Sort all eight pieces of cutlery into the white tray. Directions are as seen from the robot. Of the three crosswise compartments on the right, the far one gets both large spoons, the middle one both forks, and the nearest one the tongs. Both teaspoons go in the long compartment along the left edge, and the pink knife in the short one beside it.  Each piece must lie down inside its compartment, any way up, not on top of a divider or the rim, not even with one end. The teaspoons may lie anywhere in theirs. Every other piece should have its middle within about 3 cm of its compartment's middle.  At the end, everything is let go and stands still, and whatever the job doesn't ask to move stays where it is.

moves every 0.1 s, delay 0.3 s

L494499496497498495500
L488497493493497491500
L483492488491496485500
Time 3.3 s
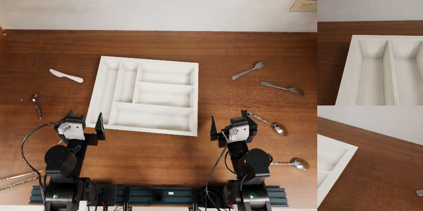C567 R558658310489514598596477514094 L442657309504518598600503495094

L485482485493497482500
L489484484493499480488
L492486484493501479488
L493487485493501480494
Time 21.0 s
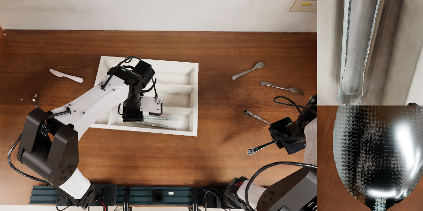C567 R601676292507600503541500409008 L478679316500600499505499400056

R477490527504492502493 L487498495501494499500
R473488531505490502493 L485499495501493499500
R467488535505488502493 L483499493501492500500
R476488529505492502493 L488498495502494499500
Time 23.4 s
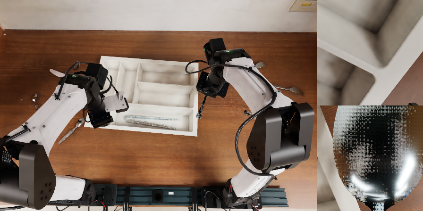C567 R547677337499600510593504464008 L451679312500600500540500408056

R470488524504487502493 L488500494501496500500
R467487526504486503493 L487501493501496500500
R460488531505483503493 L484501492501495500500
R470489522504487503493 L489500494501497500500
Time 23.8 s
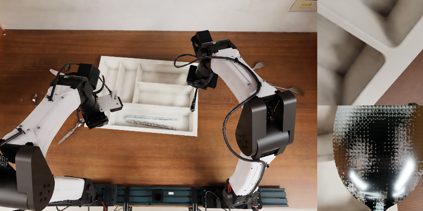C567 R538676345498599510597504477008 L446679311500600500547500412056

R470489522504486502493 L489500494501497500500
R467487525504485502493 L487500494501496500500
R460488531505483503493 L484500493501495500500
R469490521504486503493 L489500494501497500500
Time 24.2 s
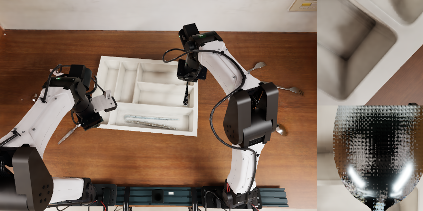C567 R529676352497599511599504489008 L441679311500600500552500414056

R470490521504486503493 L489501493501497500500
R468488524505485503493 L487501493501496500500
R460488530507483503493 L484501492501495500500
R469490518506486503493 L490500494501497500500
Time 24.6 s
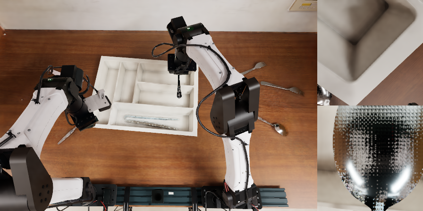C567 R520676360496599512600504502007 L436679310500600500557501417056

R475504513505486503493 L487501493501496500500
R480514510505484502493 L482501493501494500500
R485511509506464498493 L476500493501492500500
R490507500505445492493 L475500494501492500500
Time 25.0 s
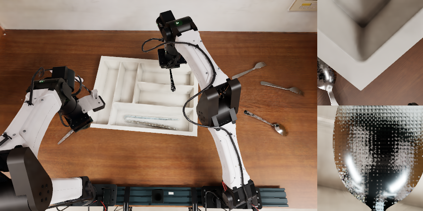C567 R512677367494599515599503515007 L432679309500600500561501421056

R494502497505430488493 L474500497501492500500
R494500498507422487493 L473500499501493500500
R494499498507418487493 L476509496500493499500
R494495500508416487493 L478517493499493499500
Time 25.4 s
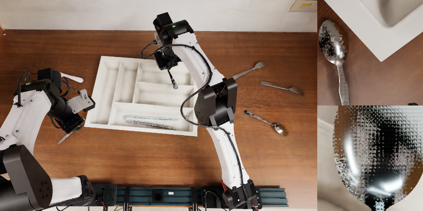C567 R509680370493598519589498546007 L423679307499600500569501428056

R496507501505439491493 L483526493499493499500
R498516503502462495493 L488534491497494498500
R499515502500481498493 L495528490497497498500
R500520499497490499493 L501525492497499498500
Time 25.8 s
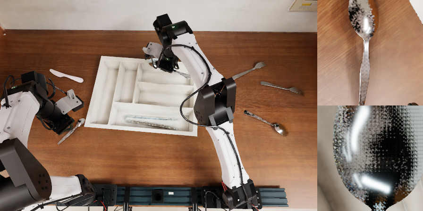C567 R509682369494598517533486593007 L414681307499600501577502436056

R500521499497494500493 L504522495
R500521499497496500493 L504524495
R501517498497497500493 L505520493497501498500
R500514499497498501493 L505517493498501498500
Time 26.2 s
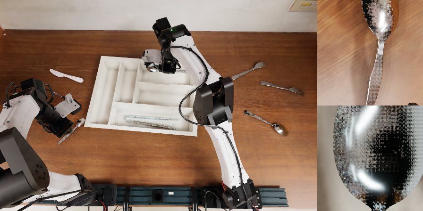C567 R509687370494598516511484598007 L411689306499600501579501439056

R500511500 L505515494
R500511500 L505514495
R500510500 L506514494498501498500
R500509499 L505514495
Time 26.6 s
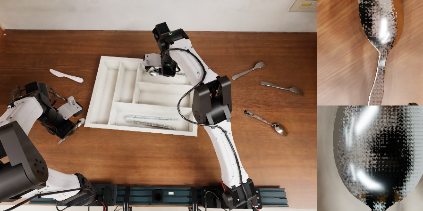C567 R509692370495599514509486599007 L411694306499600500579501439056

R500508499 L506514495498501498500
R500508499 L506512495498501498500
R500504498 L506509494
R499499501 L506507495
